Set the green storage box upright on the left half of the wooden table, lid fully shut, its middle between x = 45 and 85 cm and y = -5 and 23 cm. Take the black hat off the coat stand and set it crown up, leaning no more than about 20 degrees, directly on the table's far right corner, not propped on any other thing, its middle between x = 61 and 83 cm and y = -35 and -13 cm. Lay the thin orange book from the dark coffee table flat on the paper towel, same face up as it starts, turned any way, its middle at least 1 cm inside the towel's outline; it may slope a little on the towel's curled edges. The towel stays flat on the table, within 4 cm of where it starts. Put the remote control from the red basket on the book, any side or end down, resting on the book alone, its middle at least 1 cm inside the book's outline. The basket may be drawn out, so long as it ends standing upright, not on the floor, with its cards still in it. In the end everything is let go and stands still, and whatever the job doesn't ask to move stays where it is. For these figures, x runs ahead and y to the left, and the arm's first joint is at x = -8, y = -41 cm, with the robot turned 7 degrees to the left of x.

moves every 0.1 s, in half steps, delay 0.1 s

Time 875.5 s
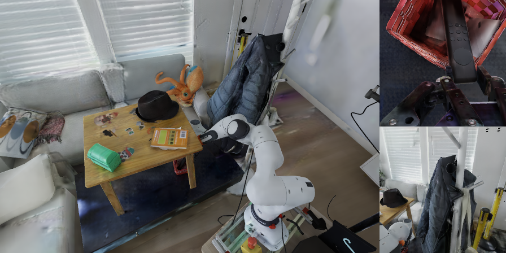C548 R496826468483598489427495568036e574690411

R516476493503502503490
R524454484505502504490
R533432473506502505490
R539412462505504507490
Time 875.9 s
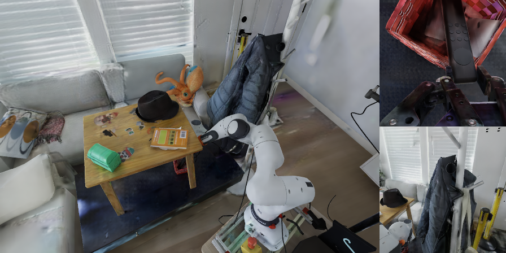C548 R496825469481598492427492568036e575688412

R544398456505504507490
R547392450505504507490
R548392446506504505490
R546392442506504505490e553370484
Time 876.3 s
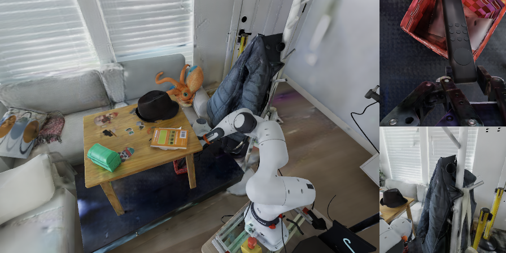C548 R500815467476597496429485569036e582677412

R534416447
R524438455
R512458463
R504470470
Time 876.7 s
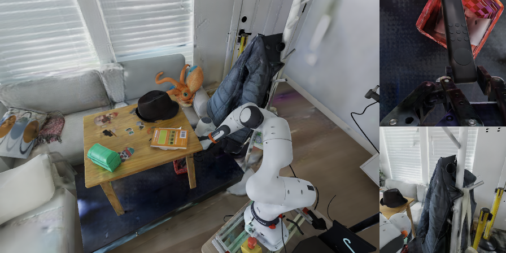C548 R505806464474597499430482569036e586666411

R499476476
R500478479
R499480483
R499482489
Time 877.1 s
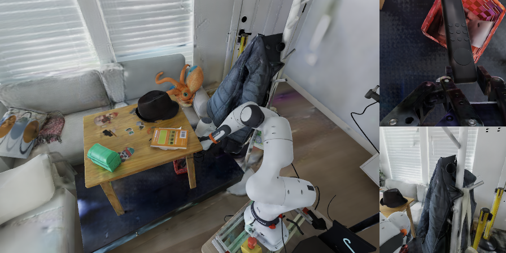C548 R506805461474597499431483570036e586663411

R498488496
R498494499
hold
R499504502
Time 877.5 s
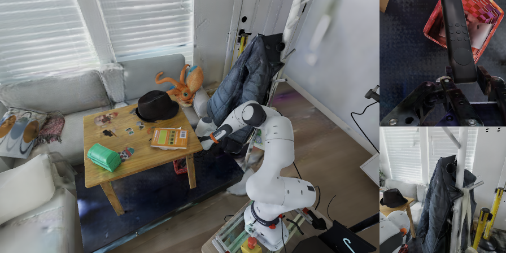C548 R506802460474597499431482570036e588661410

R496504502
R496504502
R496504502
R497504503
R499506502
R499506502
R499506502
R514490483498508506490
R532474465494518513490
R548460446493524520490
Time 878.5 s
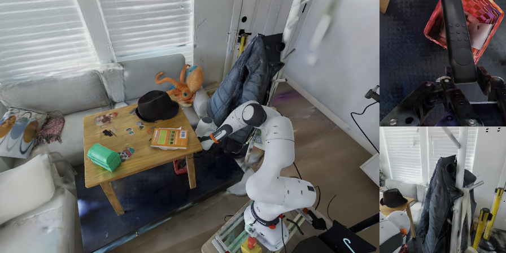C548 R506802459473596499432482571036e589661410

R572432427492530525490
R589408413492534528490
R595378421493532520490
R574396440495522512490
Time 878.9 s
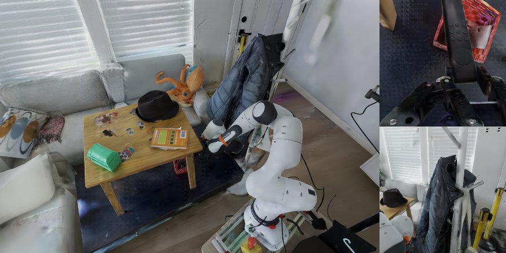C548 R513796452461592499446478581036e601656408

R572384451496516505490
R565370469497512500490
R566352480497508495490
R575342492496504489490e541366389
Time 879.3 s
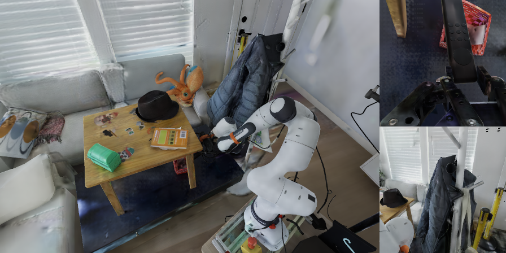C548 R522780448456590501454476586036e614644399

R579342499499498483490e524366382
R577344502498492480490
R573348504500490479490
R569350505500490482490
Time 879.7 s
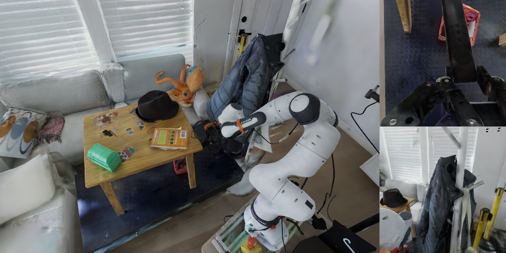C548 R531757450460592500454480587036e622630385

R566352506500490484490
R563352506499490489490e481420392
R559350508498492490490e478430398
R553348508500492494490
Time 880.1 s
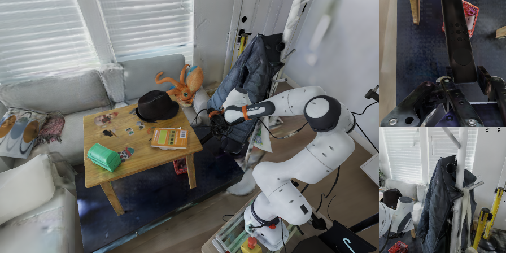C548 R539734451466594498451484585036e624619370

R549346507500494497490
R540344502499496502490
R533342499498496506490
R503342487497498510490
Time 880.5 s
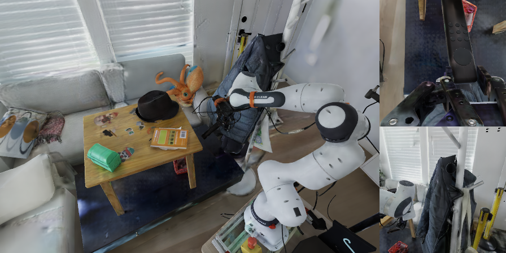C548 R546712452469595497450486585036e625614357

R474342475497498513490
R445372467497500513490e500490463
R429402464497502510490
R419428463499504507490
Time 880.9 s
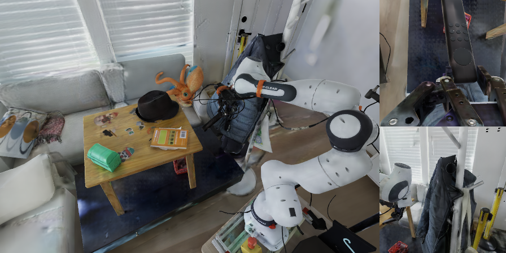C548 R543691448466594496450485585036e628612350

R438452474499504504490
R435464474
R429474472497504503490
R416476469497506503490
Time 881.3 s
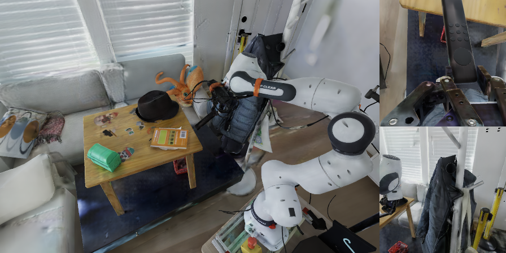C548 R533684443466594497450484585036e626611349

R427482475
R417486477
R410490479500504503490
R400490476502506504490
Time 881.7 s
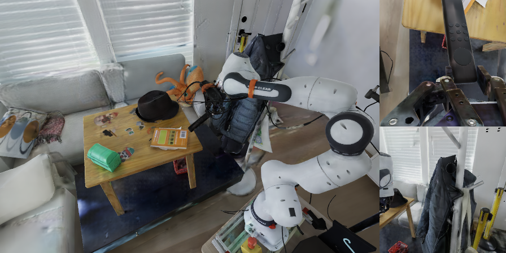C548 R524682438467594497451486586036e622609348

R415490483502504504490
R410490482502504504490
R408490483502506504490
R399486478500506506490
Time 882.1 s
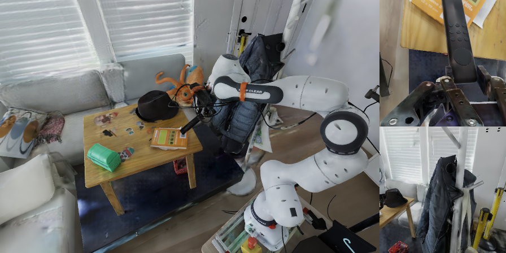C548 R513682433468595498452486587036e617607349

R414486485500506506490
R411488485500506506490
R407490487499506507490
R396488483499506507490
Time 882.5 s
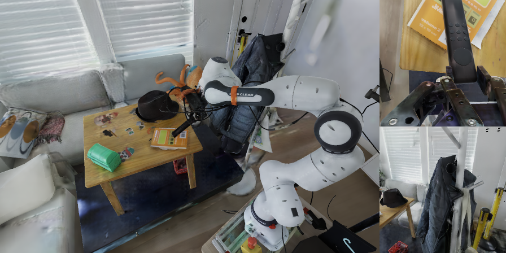C548 R503682428469595499453486587036e612606350

R411488491499504507490e446490512
R420512496495504519490e465496520
R429536501487504531490
R448538506486504532490
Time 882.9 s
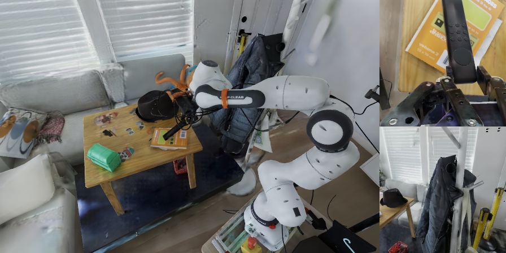C548 R491684424466594498455486588036e606604351

R471556510483502538490
R483566511483500546490
R485550508485498540490
R491554505484498544490
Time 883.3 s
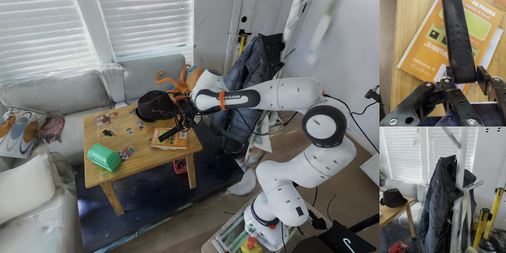C548 R488693425453588492460487591036e606606356

R487556503483498546490
R486546501486498538490
R486538501491498529490
R484516500496498520490
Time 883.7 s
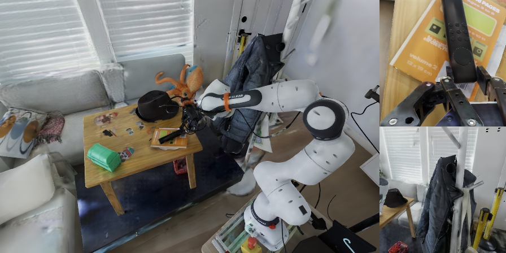C548 R489703425441579485462489592036e612610363

R483506501500498513490
R483500504502498510490
R485498508504500508490
R488498511504500508521
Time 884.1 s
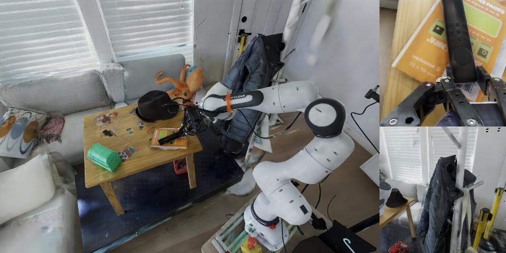C548 R489704424438576483461489591036e615613366

R490498512504500508521
R491498511502500507521
R495500509502500504514
R496500505502500501505
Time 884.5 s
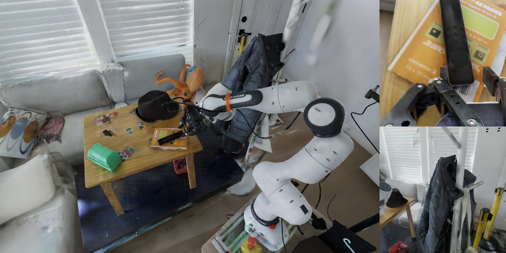C548 R487704425436575483461487591054e614613367

hold
hold
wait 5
R512452505
R520406507
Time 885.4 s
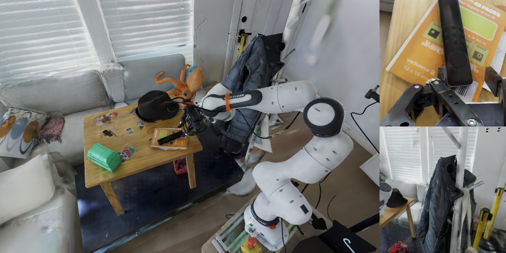C548 R487704425435574484462486591057e614613366

R532366506
R542346506
R539388504
R533436501497502495500
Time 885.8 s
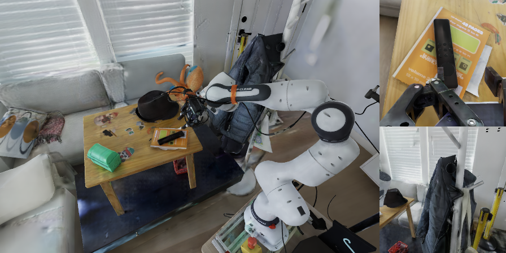C548 R488686426434573484461484591057e617611361

R527480496497502495500
R522500495496502492500
R521504494496502492500
R519504495498502493500
